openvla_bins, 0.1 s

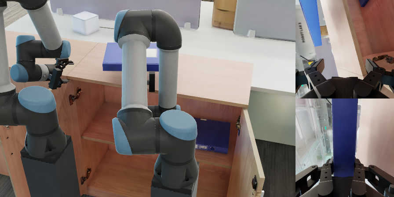R -48 -151 1708, -1 -55 84, 0 84 55, 35. L -371 -126 1741, 56 -8 83, -33 89 31, 85. Camera 1336, 0 -83 -55

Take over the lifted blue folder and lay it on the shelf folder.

128 128 128 128 128 128 1 112 130 127 120 123 130 254
